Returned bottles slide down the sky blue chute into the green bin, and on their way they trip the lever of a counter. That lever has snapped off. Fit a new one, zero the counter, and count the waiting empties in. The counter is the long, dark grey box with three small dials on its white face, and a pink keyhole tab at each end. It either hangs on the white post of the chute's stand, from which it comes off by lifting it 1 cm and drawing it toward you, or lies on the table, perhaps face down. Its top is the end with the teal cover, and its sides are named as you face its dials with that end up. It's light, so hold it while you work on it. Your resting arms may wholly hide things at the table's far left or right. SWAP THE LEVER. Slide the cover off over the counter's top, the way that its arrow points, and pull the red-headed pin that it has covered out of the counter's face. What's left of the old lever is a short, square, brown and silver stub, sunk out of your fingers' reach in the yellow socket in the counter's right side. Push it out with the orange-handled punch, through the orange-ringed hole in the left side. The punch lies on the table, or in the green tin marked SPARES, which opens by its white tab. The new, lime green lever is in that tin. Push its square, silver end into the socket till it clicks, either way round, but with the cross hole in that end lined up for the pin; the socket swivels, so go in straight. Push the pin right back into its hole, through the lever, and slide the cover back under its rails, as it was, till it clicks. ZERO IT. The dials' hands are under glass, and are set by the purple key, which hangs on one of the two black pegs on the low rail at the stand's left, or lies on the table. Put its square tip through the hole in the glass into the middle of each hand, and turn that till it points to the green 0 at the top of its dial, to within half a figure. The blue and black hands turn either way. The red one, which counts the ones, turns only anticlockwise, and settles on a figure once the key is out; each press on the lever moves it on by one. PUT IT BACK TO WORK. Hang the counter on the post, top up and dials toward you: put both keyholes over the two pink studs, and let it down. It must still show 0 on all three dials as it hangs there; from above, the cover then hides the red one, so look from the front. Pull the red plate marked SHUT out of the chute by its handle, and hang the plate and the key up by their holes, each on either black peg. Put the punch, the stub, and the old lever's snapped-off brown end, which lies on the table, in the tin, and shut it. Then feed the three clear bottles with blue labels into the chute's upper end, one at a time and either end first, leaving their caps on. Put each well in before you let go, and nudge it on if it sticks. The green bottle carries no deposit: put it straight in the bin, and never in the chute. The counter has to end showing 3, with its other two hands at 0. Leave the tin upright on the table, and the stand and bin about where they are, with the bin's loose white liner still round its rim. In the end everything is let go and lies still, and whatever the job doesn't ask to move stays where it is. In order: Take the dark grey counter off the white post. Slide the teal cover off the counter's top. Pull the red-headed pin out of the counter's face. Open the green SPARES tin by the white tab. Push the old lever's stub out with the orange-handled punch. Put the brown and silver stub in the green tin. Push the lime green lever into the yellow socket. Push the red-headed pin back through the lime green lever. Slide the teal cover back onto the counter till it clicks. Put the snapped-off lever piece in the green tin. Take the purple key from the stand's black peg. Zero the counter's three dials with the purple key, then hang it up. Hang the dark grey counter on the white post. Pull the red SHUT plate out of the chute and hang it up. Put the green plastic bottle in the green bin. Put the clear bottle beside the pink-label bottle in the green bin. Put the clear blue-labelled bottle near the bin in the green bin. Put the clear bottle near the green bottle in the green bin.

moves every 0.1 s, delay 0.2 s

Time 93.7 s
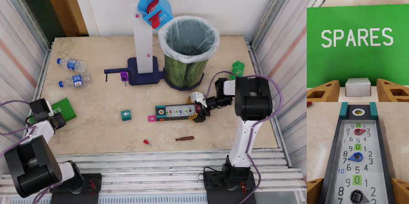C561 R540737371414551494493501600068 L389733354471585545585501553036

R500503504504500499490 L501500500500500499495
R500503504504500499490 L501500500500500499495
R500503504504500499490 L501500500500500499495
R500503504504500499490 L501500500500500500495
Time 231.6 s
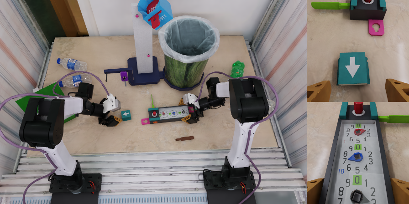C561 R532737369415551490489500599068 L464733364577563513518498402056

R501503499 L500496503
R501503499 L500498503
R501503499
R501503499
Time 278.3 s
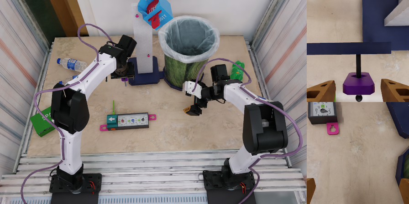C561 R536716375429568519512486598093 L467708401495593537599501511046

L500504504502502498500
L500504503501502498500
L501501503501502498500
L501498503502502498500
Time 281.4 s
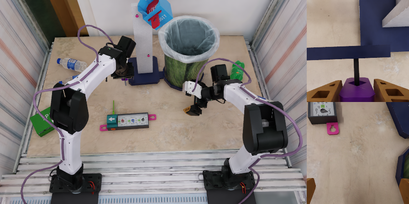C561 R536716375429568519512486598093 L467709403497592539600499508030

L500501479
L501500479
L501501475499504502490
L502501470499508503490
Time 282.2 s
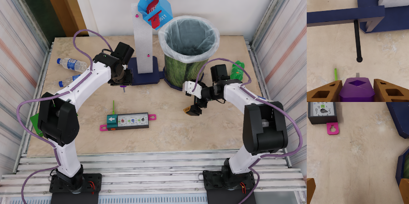C561 R536716375429568519512486598093 L467705388501593537600500499030

L513509463499543497490
L512508470502545495490
L510508476505545494490
L508509479507545494490
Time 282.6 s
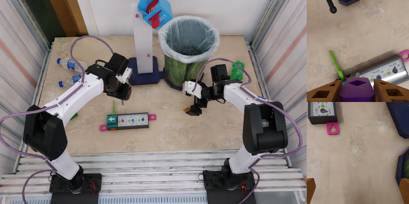C561 R536716375429568519512486598093 L468706373512595530594499465030

L505510482509544494490
L504512482510544493490
L503515483510540494490
L502517483509536495490
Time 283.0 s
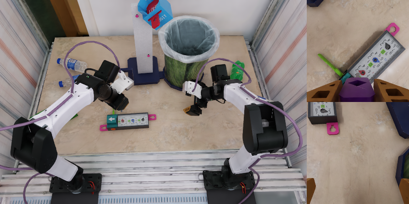C561 R536716375429568519512486598093 L467707365527593526573498431030

L504519487507528495490
L506520489504520495490
L507521495503513495490
L508520498502509495490
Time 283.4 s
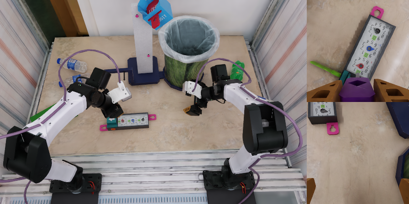C561 R536716375429568519512486598093 L465710359537591521550500413030

L507515501502506495490
L507510503502504496490
L507508502501504496490
L506508501500503496490
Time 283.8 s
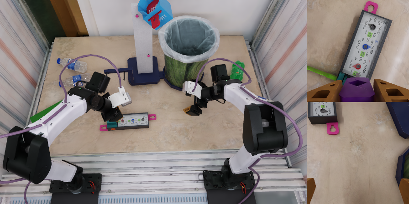C561 R536716375429568519512486598093 L465714357539590520544501410030

L506509500500503497490
L506509500500503497490
L505508500499503497490
L504506500
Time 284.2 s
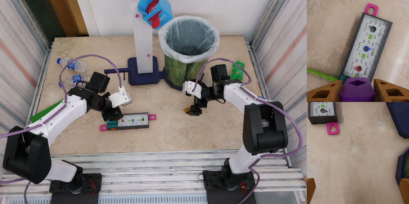C561 R536716375429568519512486598093 L466714358540589521543501410030

L502505500
L500506500
L499506499
L499503499
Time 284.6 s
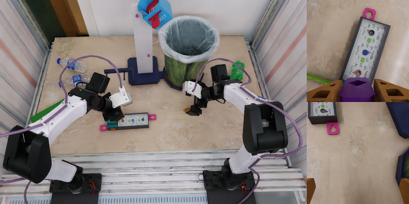C561 R536716375429568519512486598093 L467715358544588520541501409030

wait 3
L499502500
L500504500498499501490
L500506501
L500507502498499502490
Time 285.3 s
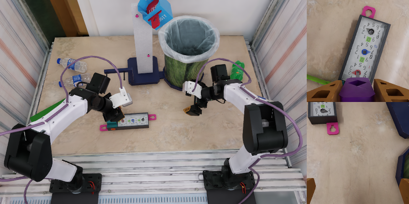C561 R536716375429568519512486598093 L467716358543588519541500409030

L500505502
L500503503499499501490
L500502503
L500503503499499501490
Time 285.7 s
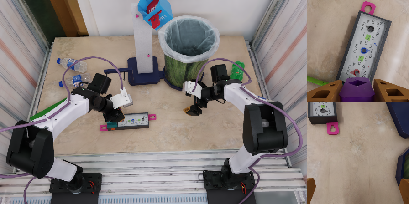C561 R536716375429568519512486598093 L467718358542589517541498409030

L500503502
L500503502
L499503501501501500490
L499504500502502499490
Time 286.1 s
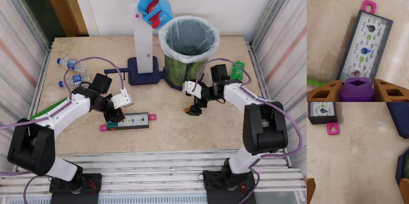C561 R536716375429568519512486598093 L467719358542589516541497409030

L499506500503502499490
L499506499504503498490
L499502499503502499490
hold
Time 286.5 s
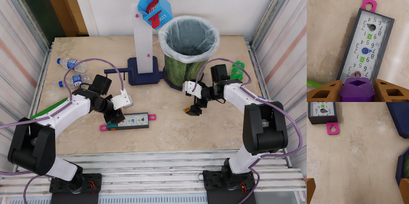C561 R536716375429568519512486598093 L467721358543589516539498408030

hold
hold
L499500499502500500521
L499500500502500500521
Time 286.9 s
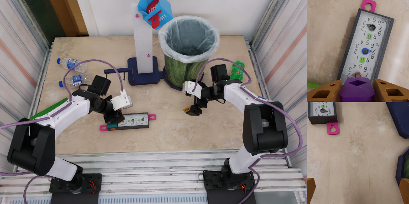C561 R536716375429568519512486598093 L467722358544588517538498408030

L500499500501500501516
L501495503
L501494504
L501494504
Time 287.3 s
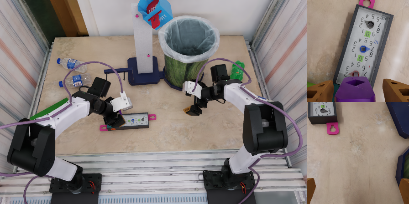C561 R536716375429568519512486598093 L466723357544588516538498408050

L496496500499499507500
L491498497496499513500
L489498495493499519500
L488502490489499523500
L487506487485498526500
L485509485483497528500
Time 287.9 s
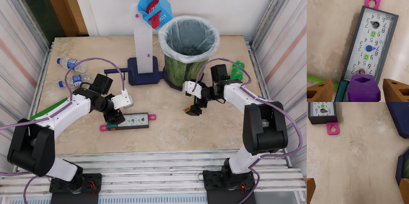C561 R536716375429568519512486598093 L466720360537591519538504407050

L487508485483497527500
L489506485484497525500
L490507487486496521500
L490507489488496517500
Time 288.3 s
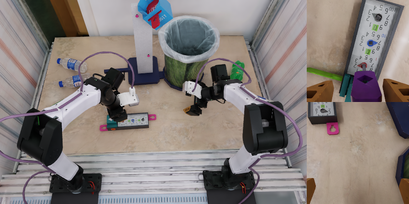C561 R536716375429568519512486598093 L467718360518598511535504406050

L490507491490496515500
L491507490492496512500
L491508489493497510500
L491508488493497508500
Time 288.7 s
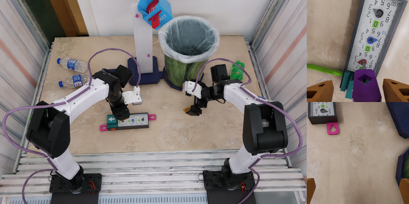C561 R536716375429568519512486598093 L468718361508599507535503406050

L491508489493497507500
L491508489493497507500
L491508489493497507500
L493507490493498506500
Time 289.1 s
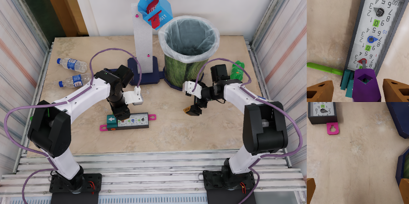C561 R536716375429568519512486598093 L467718361506600506536504407050

L495504493495499504500
L497501496497499502500
L498499498
hold
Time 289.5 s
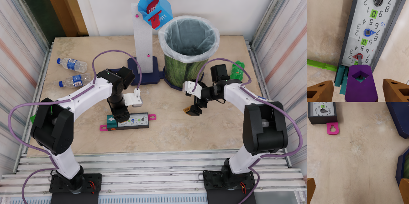C561 R536716375429568519512486598093 L466720358501600501538500407050

hold
hold
L501500501501500500493
L501500501501500500493
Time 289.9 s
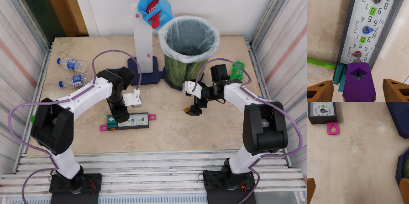C561 R536716375429568519512486598093 L465720358500600500538500408050

L501500501501500500486
L501500501501500500486
L501500501500500500486
L501500501501500500486
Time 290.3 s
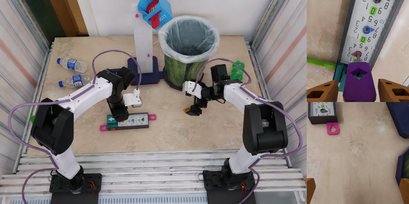C561 R536716375429568519512486598093 L465720358500600500538500408036

L501500501500500499486
L501500501500500499493
L501500501500500499493
L500500501500500500493
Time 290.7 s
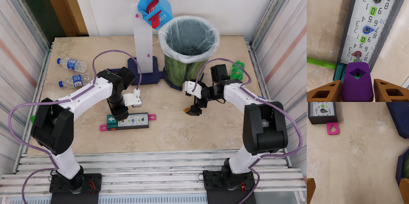C561 R536716375429568519512486598093 L465720358500600500538500408030

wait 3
L500500501500483499490
L500500501500466499490
L500500501500451499490
L500500501501443499490
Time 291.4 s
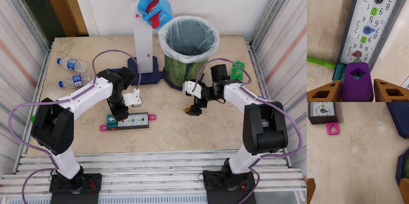C561 R536716375429568519512486598093 L465720358500600500544500410030

L501500501501439499490
L501500502501438499490
L501500502501437499490
L501500502501436498490
